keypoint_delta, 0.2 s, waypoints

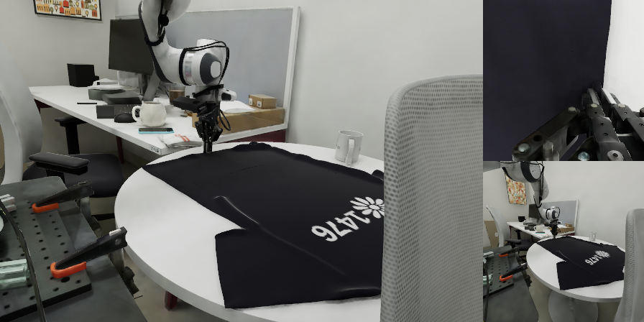R -96 323 1030, 0 100 0, -68 0 73, 9. Camera 345, 2 33 94, 100 -6 0

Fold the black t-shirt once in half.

R498481502493501506505501493
